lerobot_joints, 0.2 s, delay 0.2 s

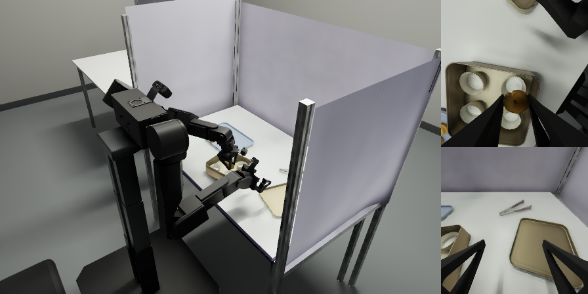R joints 4 5 -1 -105 -5 -1 31, 446 -225 106, 94 0 -35, 0 -100 0, 99. L joints 48 -12 -73 88 49 2 -80, 400 -52 85, 9 -21 -97, -91 -41 1, 40. Camera -396 -1059 1075, 49 67 -56, 81 -59 0
{"right_j1.pos": 4.2, "right_j2.pos": 4.5, "right_j3.pos": -0.6, "right_j4.pos": -104.6, "right_j5.pos": -4.8, "right_j6.pos": -0.5, "right_j7.pos": 31.3, "right_grip.pos": 99, "left_j1.pos": 48.0, "left_j2.pos": -12.5, "left_j3.pos": -72.9, "left_j4.pos": 88.0, "left_j5.pos": 49.3, "left_j6.pos": 2.2, "left_j7.pos": -79.9, "left_grip.pos": 40}

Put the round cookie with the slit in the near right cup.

{"right_j1.pos": 4.0, "right_j2.pos": 4.8, "right_j3.pos": -0.8, "right_j4.pos": -104.6, "right_j5.pos": -5.1, "right_j6.pos": -0.4, "right_j7.pos": 31.4, "right_grip.pos": 99, "left_j1.pos": 48.5, "left_j2.pos": -13.3, "left_j3.pos": -73.5, "left_j4.pos": 87.3, "left_j5.pos": 50.0, "left_j6.pos": 2.3, "left_j7.pos": -79.7, "left_grip.pos": 38}
